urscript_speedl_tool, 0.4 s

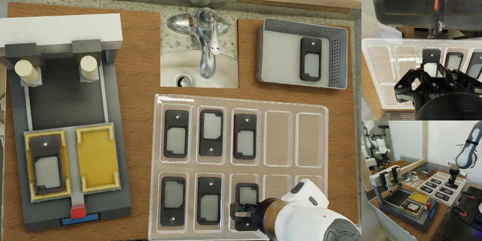R 355 821 -139, 1 100 0, -100 1 4, 54. Camera 868, 23 97 7, 97 -23 0

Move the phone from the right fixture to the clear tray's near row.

speedl(in_tool([0.001, 0.001, -0.001, 0.00, 0.00, 0.00]), a=5)
rq_move(214)
